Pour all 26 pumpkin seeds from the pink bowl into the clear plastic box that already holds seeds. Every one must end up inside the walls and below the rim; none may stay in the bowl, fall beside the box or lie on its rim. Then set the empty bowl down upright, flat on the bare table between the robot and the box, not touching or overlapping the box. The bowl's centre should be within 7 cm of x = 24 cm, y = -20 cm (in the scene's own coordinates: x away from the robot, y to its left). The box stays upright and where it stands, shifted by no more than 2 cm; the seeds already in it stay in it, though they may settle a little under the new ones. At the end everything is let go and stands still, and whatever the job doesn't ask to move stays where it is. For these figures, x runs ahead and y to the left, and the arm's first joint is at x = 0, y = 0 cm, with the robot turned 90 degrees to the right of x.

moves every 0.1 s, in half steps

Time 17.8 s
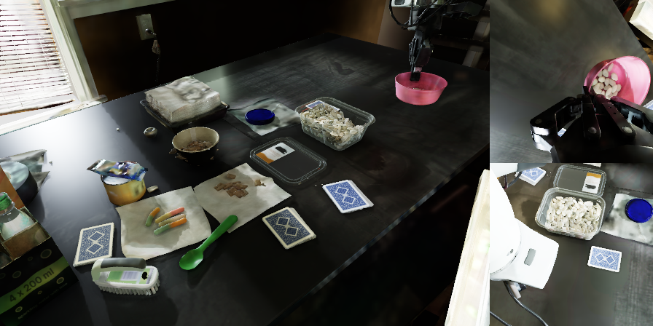C537 R609594461496597477482476405005e595468374

R473474512533520494495
R463466506541528491495
R455460494543532492495
R450458485543534490495
R448458478543534490495
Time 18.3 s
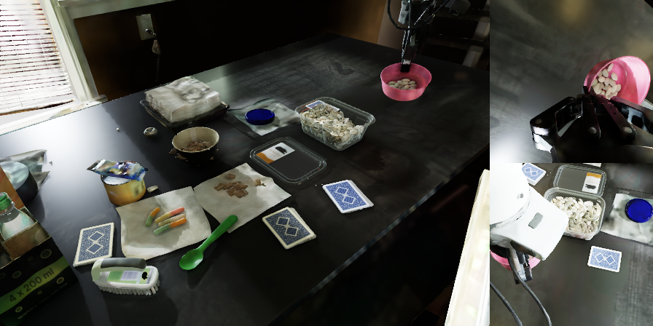C537 R603589466504600501464502407005e593463365

R447462475541536489495
R444466474541536489495
R442470473540536489495
R437474473538534488495
R436476473537534485495
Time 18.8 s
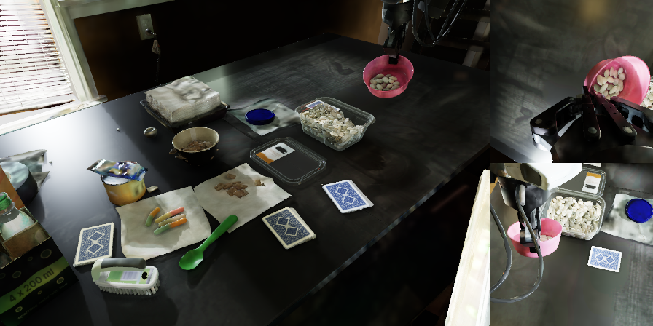C537 R593582465521595523447531421005e591458353

R433480474538534483495
R432484475536532481495
R434488481538532477495
R440492483537530470495
R445494485535528465495
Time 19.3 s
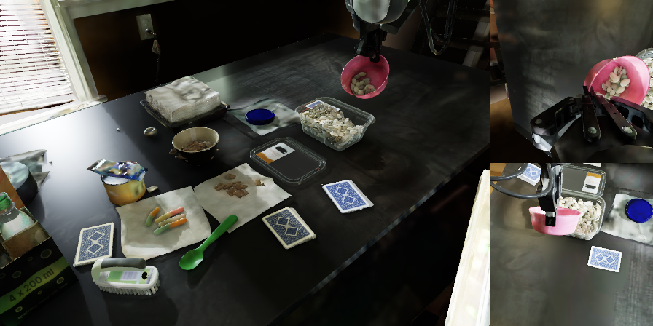C537 R579579460538585536439553441005e578460342

R450492490537524459495
R453490493538522456495
R462490492538516451495
R466492492539510449495
R472496490536506450495
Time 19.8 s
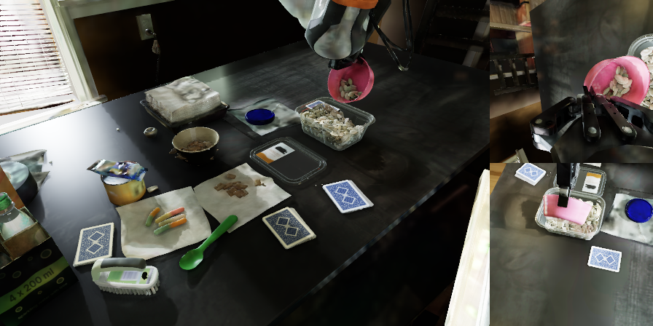C537 R568578456562563547450578461005e556474329

R475500487536504452495
R478500486533502453495
R480500485531502457495
R480500485529502458495
R480500485528502460495
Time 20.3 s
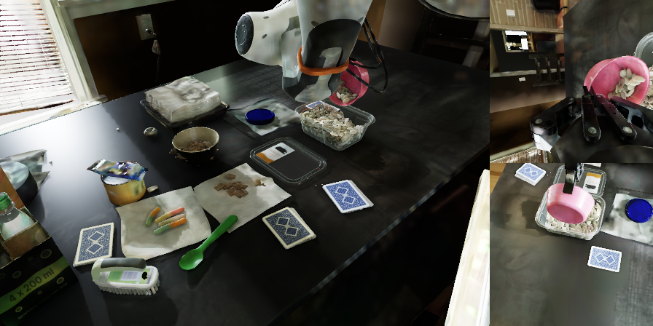C537 R563576452574537556470593478005e543492317

R480502485525502461495
R481504483525502461495
R489508489516502472495
R491510490515502474495
R496510490514502478495
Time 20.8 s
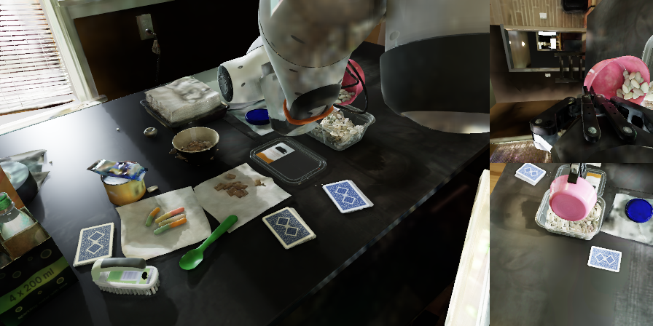C537 R557575449579511560491599493005e537508310

R496512490514502478495
R501514492509502484495
R502516490507502483495
R502516490507504483495
R501518487508504482495
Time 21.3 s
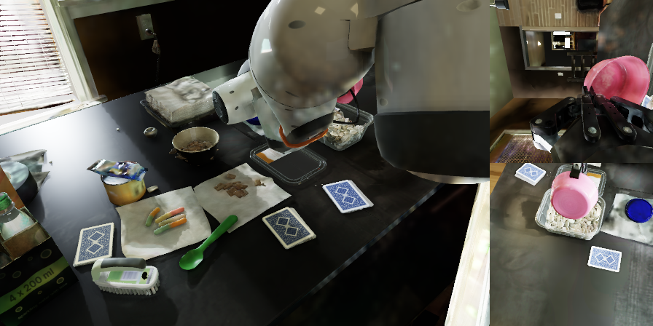C537 R554574447580498560501600501005e536517308

R499520487508504482495
R504520491506504485495
R509520493502504490495
R514518497501504494495
R518518499
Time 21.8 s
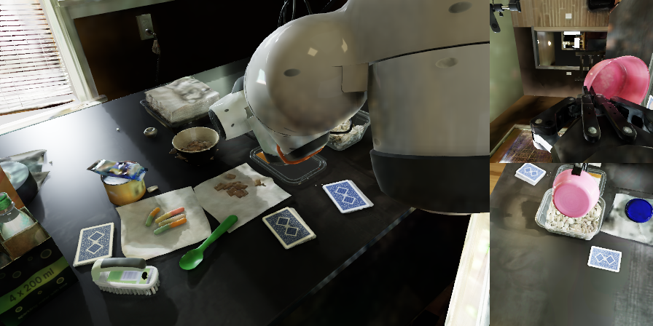C537 R552574446579490560508599506005e535523308

R519518497
R520518498496504500495
R518518499496504500495
R515516500
R513510501
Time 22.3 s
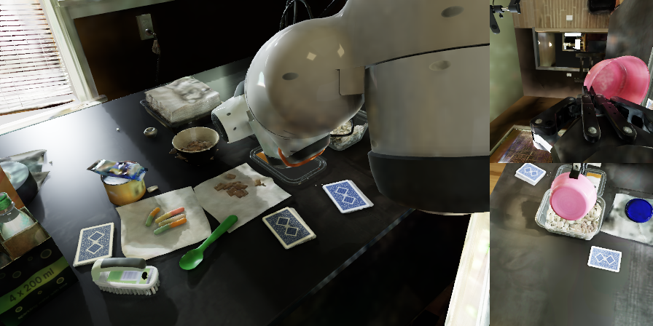C537 R554576446580489559509599506005e535523309

R507504499
hold
hold
R499500497
hold
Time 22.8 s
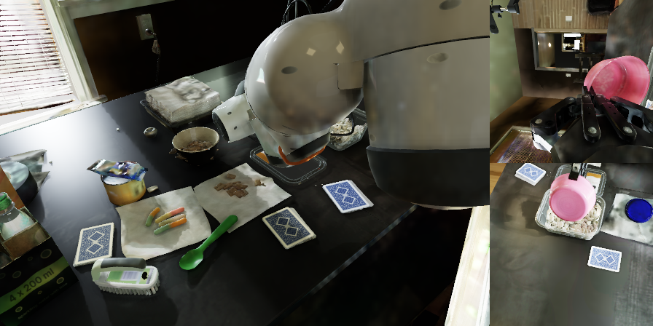C537 R554576446580490559509600505005e535523309

hold
hold
hold
hold
hold
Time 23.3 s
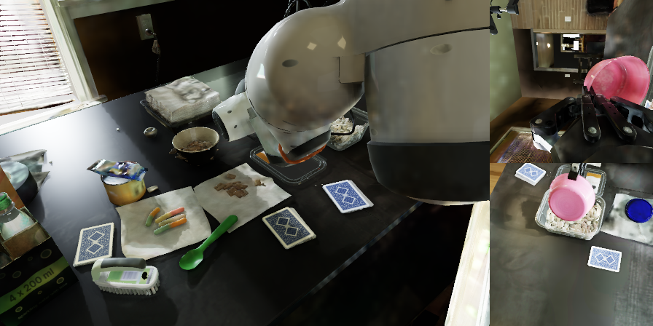C537 R554576446581491559508600504005e535521309

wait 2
R501500503496498505495
R503498503494498508495
R508496508485498520495
R512494512478498532495
R518492514469500541495
R521492513463502547495
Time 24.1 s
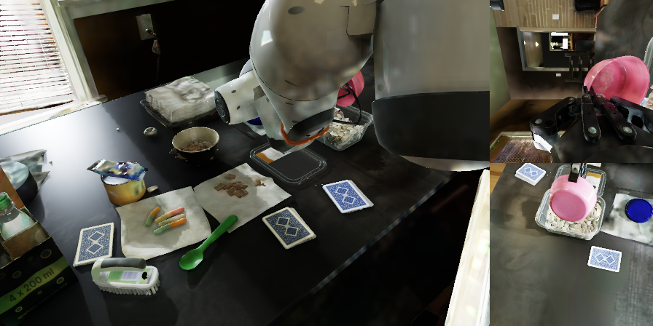C537 R556576448580505560496600498005e536512311

R522498509459502550495
R521504507457500551495
R520512504457500551495
R516516503457500551495
R514516502457498551495
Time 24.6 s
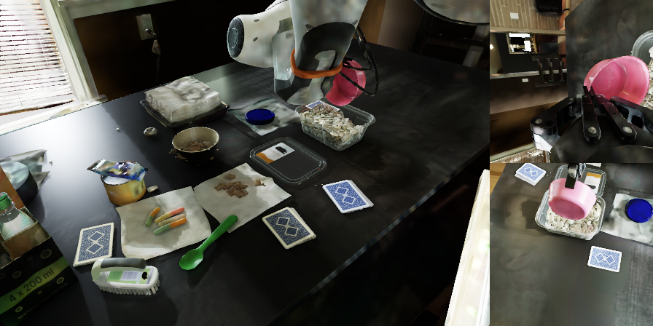C537 R560575451575539554468592478005e544490318

R510514502458498552495
R507514503458496552495
R506514502460496553495
R501516503460496553495
R499518502460494553495
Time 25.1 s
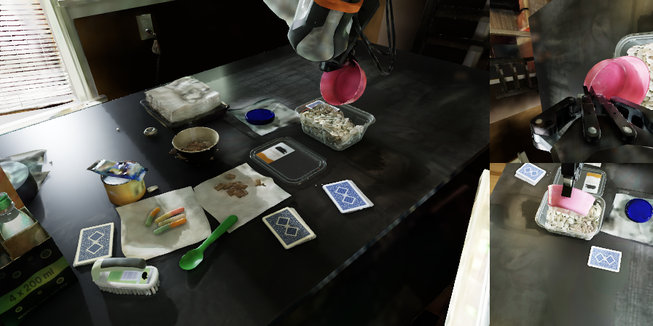C537 R564578452560568542444573460005e558473329

R497520501460494553495
R494522499462494553495
R497526492462494553495
R502526486465494552495
R513530471467492553495
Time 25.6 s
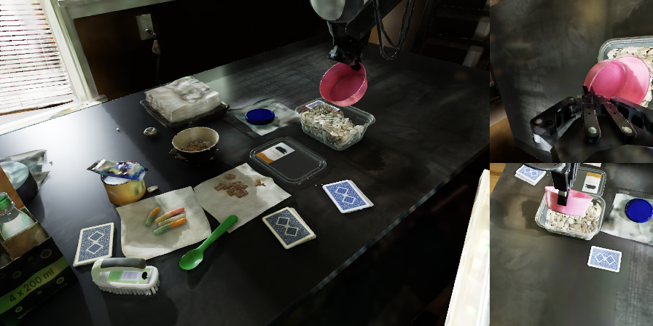C537 R566581452539589525427546449005e573462340

R520532458467492553495
R531536443467494553495
R539536434469494552495
R543536429473494549495
R547536425476494546495
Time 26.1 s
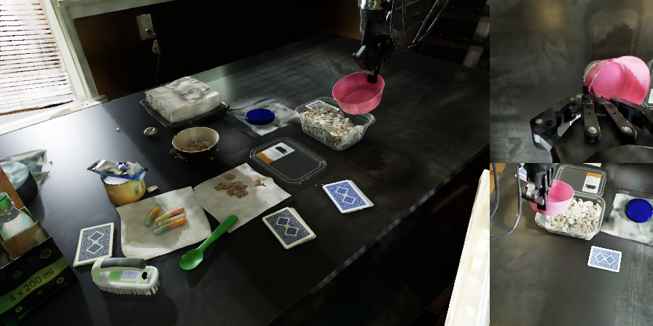C537 R575587442508600503418509443005e594455346

R534530441483496536495
R537528440485496531495
R538528436486496529495
R535526443490498524495
R544528438489498521495
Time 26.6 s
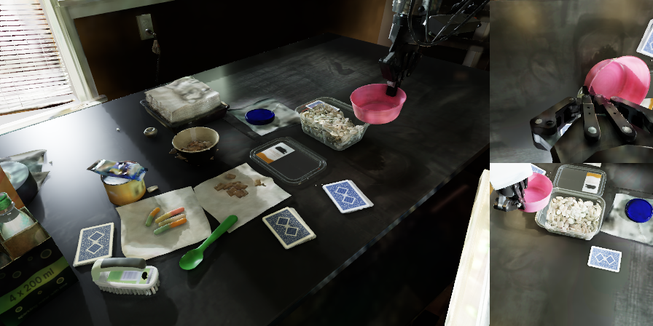C537 R583591431491599492419488443005e607452346

R550526434491498522495
R543524444492500518495
R546532443493500517495
R548542442494500515495
R541540454497500512495
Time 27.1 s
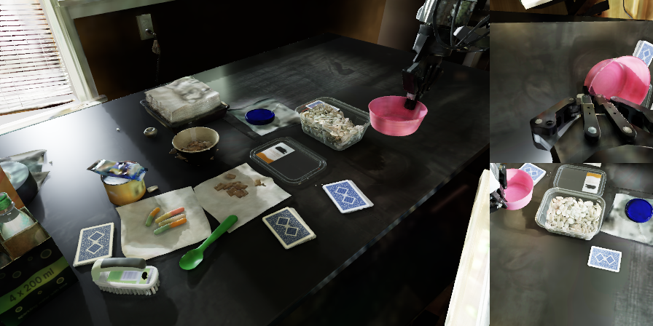C537 R590595420482597486420477444005e616451344

R547552457499500508495
R550562458
R545552471
R549562477
R550564484504502495495
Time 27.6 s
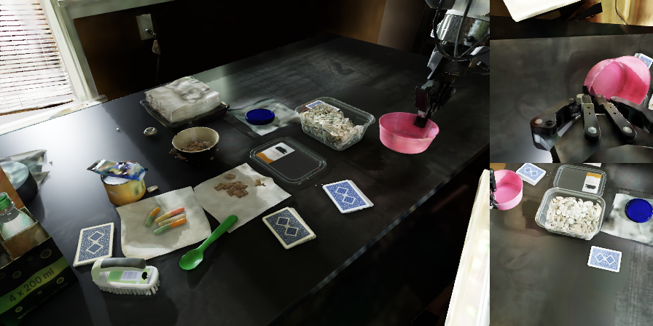C537 R593601411475595484422470445005e615451345

R549558493505502493495
R548562499505500489495
R543560505505498487495
R542556509505498487495
R542546514505498487495
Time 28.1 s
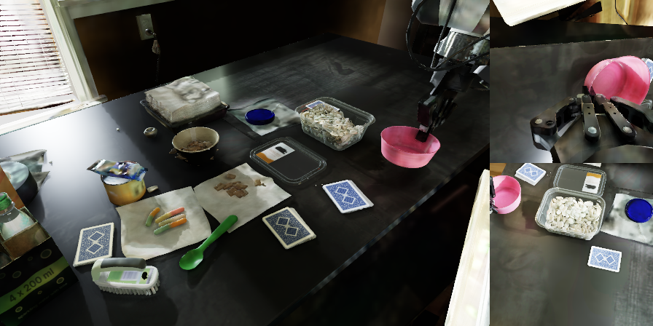C537 R595609408474595484422469445005e604453349

R540542517505500487495
R538538518505500489495
R536538517506500492495
R536538517504500491495
R537536516504500491495
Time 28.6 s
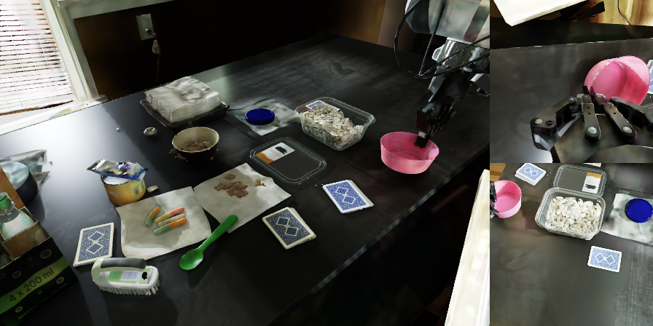C537 R596612409475595484422470445005e598456352

R535536515504500491495
R533530514504500491495
R531526513504498491495
R531522513505498493495
R531518513505500493495
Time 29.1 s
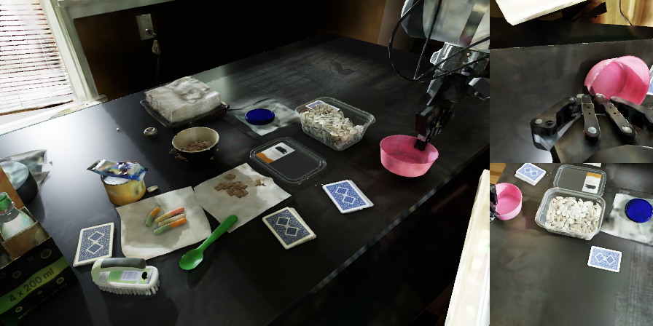C537 R596614409476596484422471445005e595457354

R531518513505500493495
R532518511505500493495
R530516511503500493495
R525514508503500493495
R516508504
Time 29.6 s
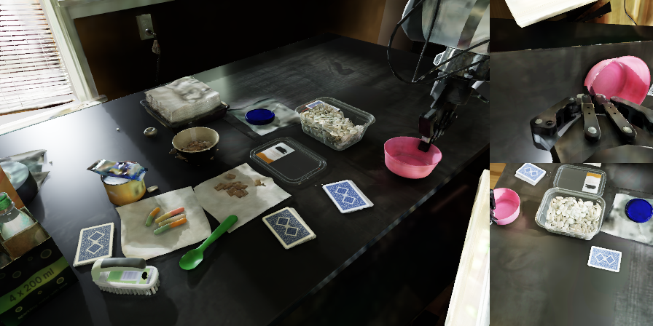C537 R599616410478597486421474445005e592458356

R507502503
hold
hold
hold
hold
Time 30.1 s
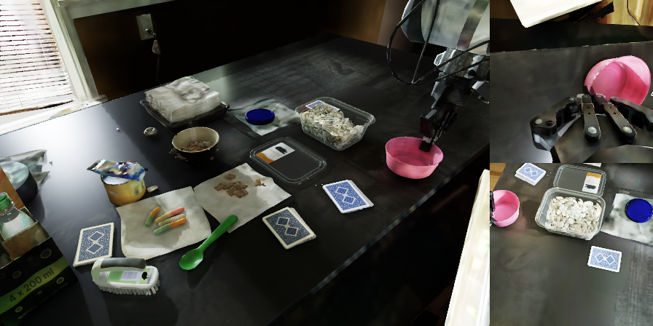C537 R600617411479597486421475444005e591459357

R497498497
R495498496
R495498496
R497498497
R498500495
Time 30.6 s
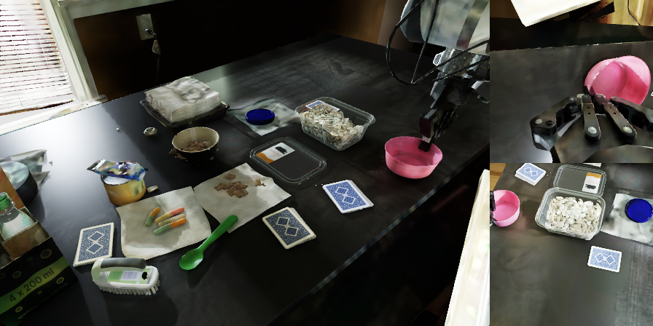C537 R600617411479597486421475444005e591459356

R500500496
R500500496
R499498497499502502540
R498498499499502502540
R498498499499502502540
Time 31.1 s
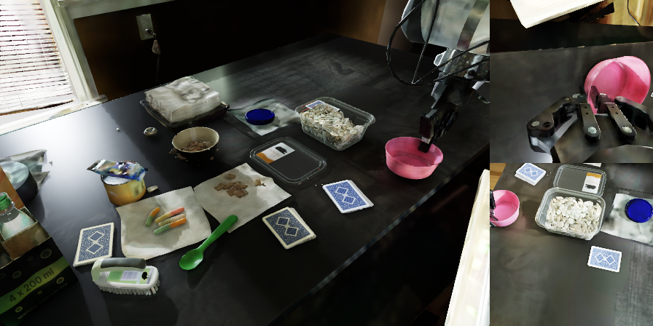C537 R600617411479597486421475444016e591459356

R496498498499500502532
R496482498499500502522
R496468498499500502513
R496432498
R493402497
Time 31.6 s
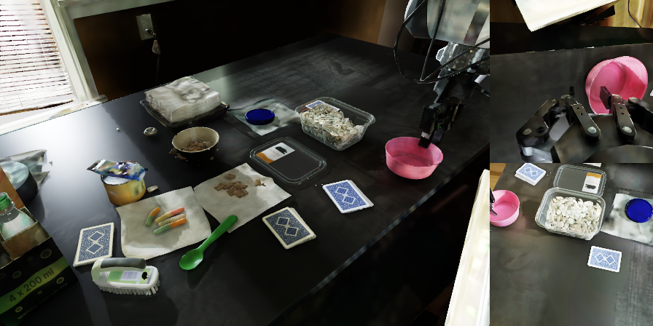C537 R602614411482597486420477444048e593457354

R484394496499500506500
R473396491502502512500e751468396
R471422492505504515500e700484418
R474444495504504517500
R484468497503502512500
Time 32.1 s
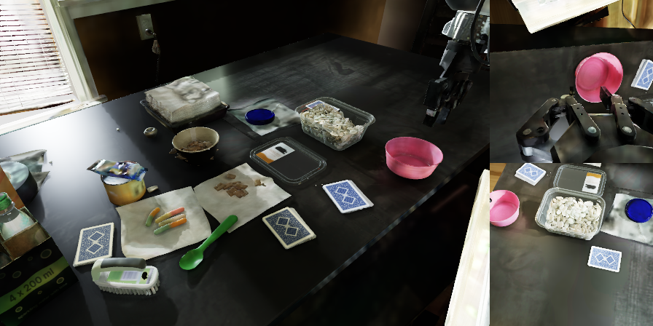C537 R600600411480597486420476445048e625451341

R496484498
R503494497
R509498499
R509496499
R506496501
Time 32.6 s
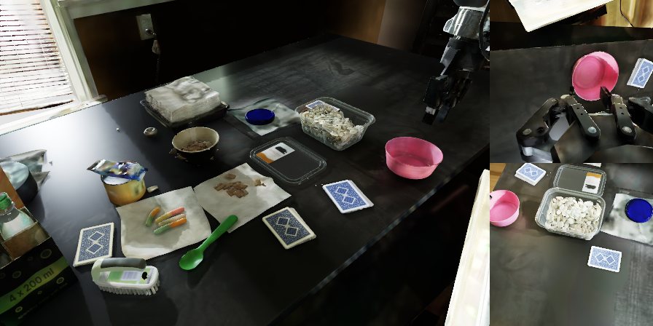C537 R599598410478597486421474445048e629451339

R506498502
R501498503
hold
hold
hold
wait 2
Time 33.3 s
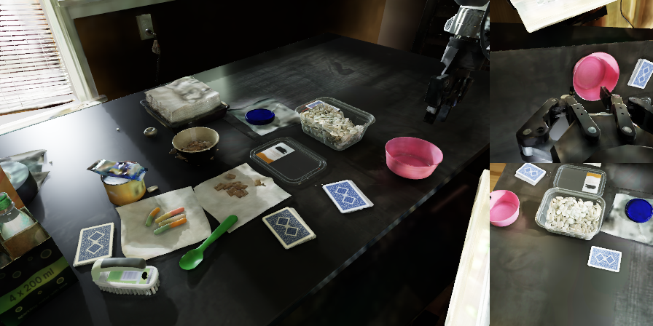C537 R600598410479597486421475445048e629451339

hold
hold
hold
hold
hold
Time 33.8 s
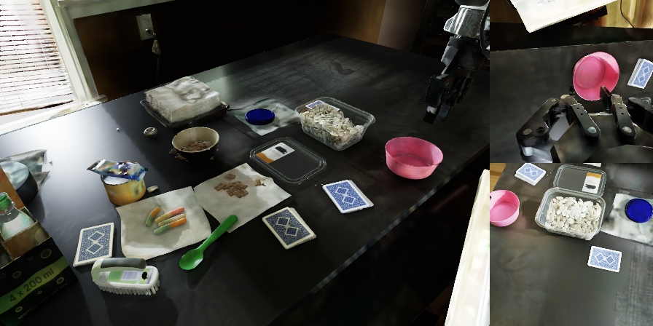C537 R600598411479597486421475445048e629451339

hold
hold
hold
hold
hold
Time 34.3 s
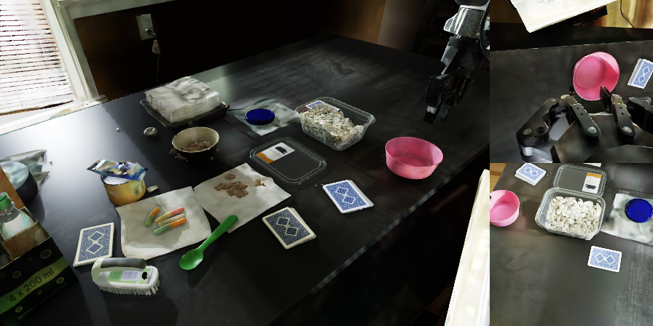C537 R600598411479597486421475445048e629451339

done
